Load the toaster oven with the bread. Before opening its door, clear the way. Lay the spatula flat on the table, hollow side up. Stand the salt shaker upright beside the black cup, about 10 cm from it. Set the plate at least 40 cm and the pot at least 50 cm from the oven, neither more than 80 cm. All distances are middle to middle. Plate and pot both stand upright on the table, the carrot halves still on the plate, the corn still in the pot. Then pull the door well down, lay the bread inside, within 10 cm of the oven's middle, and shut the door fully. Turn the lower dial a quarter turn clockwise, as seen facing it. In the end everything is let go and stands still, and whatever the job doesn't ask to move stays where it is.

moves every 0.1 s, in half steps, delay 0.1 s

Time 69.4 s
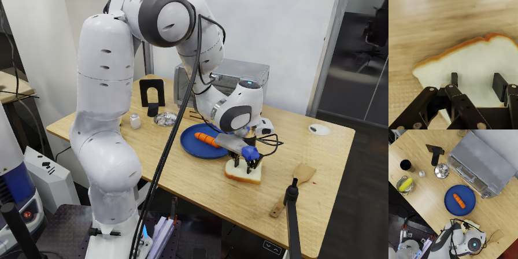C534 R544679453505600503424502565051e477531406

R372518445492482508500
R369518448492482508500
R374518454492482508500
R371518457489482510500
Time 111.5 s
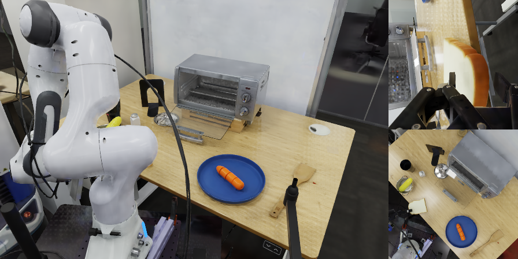C534 R431681457583533545471594483055e422548438

R500494500
R498492501
R497492503
R498494501
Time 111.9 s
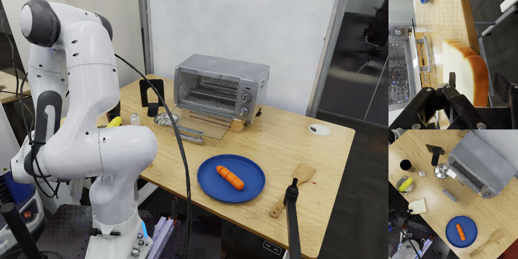C534 R431681457583534545470594484055e423548438

R498496499
hold
hold
hold
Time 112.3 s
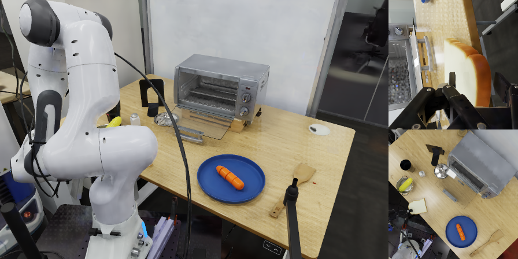C534 R431681457583534545470594484055e423547437

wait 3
R500500500500500500460
R500500500500500500460
R500500500500500500460
R500500500500500500460
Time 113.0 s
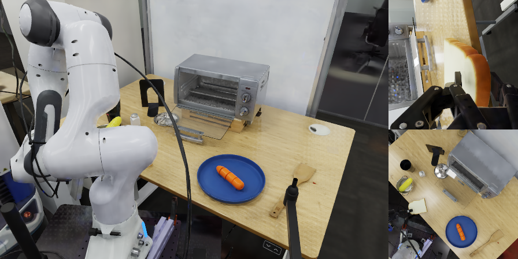C534 R431681457583534545470594484036e423547437

R500500500500500500469
R500500500500500500479
R500500500500500500484
R500500500500500500484
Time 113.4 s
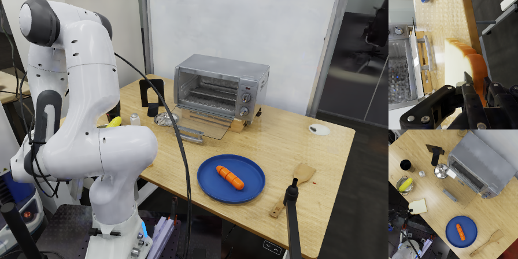C534 R431681457583534545470594484016e423547437

R500500500500500500484
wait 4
R498500499
R498498499
R498492499
R498488499
R499474498
